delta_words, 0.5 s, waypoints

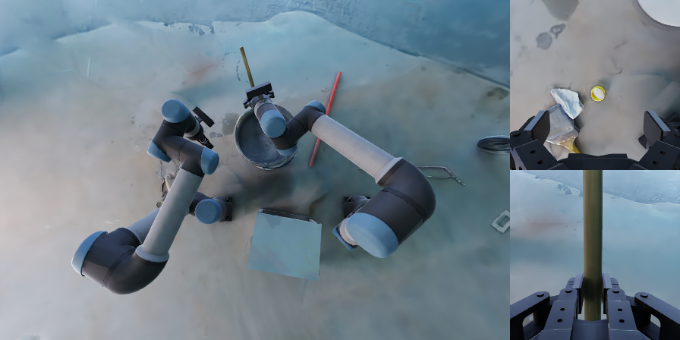R -70 749 435, -27 61 75, 94 0 34, 16. L -315 817 252, -4 100 -5, 74 0 -68, 85. Camera 1118, -9 99 14, 100 9 0

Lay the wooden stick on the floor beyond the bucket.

R up 1 tipaway 0 close 16 L right 0
